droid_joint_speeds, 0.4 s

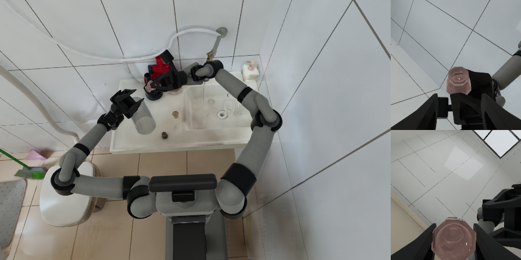R joints -85 32 -59 -83 117 48 -73, 360 111 433, -50 82 29, 46 53 -71, 33. L joints 43 114 59 -121 77 -82 -19, 343 169 400, -3 -78 63, -46 -55 -70, 39. Camera -142 -41 1028, 47 1 -88, -3 -100 -2

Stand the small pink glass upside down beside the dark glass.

[0.00, -0.01, 0.01, 0.01, 0.01, 0.01, 0.00, 1.00, -0.03, -0.05, 0.15, -0.14, -0.04, 0.25, 0.18, 0.56]
